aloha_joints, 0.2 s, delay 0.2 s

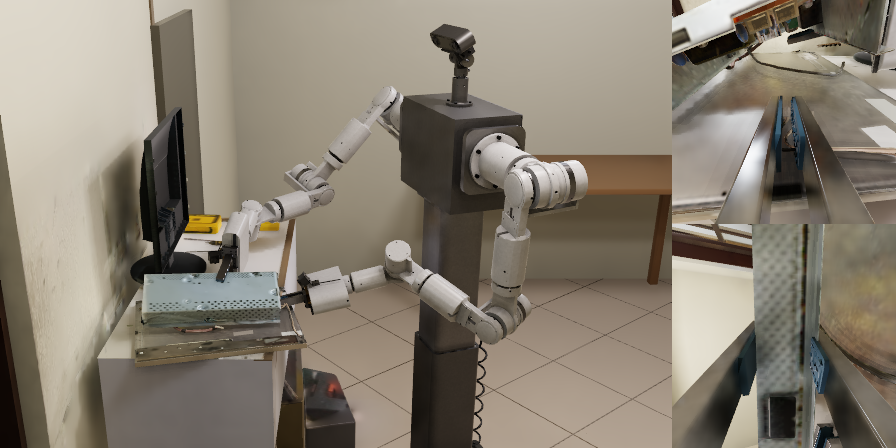R joints -48 91 60 -49 89 42 8, 624 47 83, 44 86 -26, -1 -28 -96, 30. L joints -86 -99 151 -104 -112 -57 124, 511 78 25, 96 -18 -21, -18 -98 0, 6. Torso joints 396. Base. Camera 903 1736 849, -30 -89 -34, -95 32 0
[-1.510, -1.734, 2.641, -1.811, -1.950, -1.001, 2.157, 0.07, -0.830, 1.585, 1.050, -0.858, 1.545, 0.733, 0.133, 0.32, 0.396, 0.000, 0.000, 0.000]

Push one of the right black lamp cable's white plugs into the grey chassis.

[-1.511, -1.734, 2.642, -1.824, -1.956, -1.012, 2.172, 0.03, -0.816, 1.585, 1.060, -0.839, 1.553, 0.744, 0.122, 0.00, 0.396, 0.000, 0.000, 0.000]
